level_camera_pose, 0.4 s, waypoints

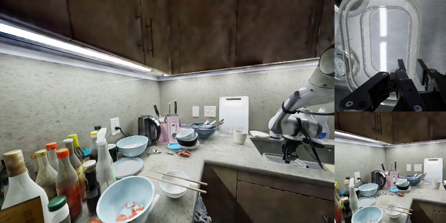R 736 447 669, 6 98 17, -40 18 -90, 24. Camera 571, -1 15 99, 100 5 0
R684612417506598517460518410024

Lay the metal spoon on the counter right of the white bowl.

R683567415507599515461516409023
